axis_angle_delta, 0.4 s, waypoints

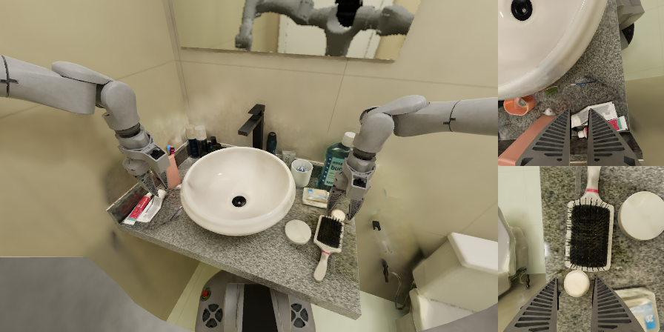R 219 -291 22, -6 2 -100, 37 93 0, 61. L 254 329 106, 12 1 -99, -86 50 -10, 31. Base. Camera -226 26 594, 78 0 -63, 0 -100 0

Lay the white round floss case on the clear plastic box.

right position: 0.2 0.1 -0.3; rotation: 0.66 -0.65 -0.38 0.2; gripper: 6.1
left position: 0.0 0.0 0.0; gripper: 3.0
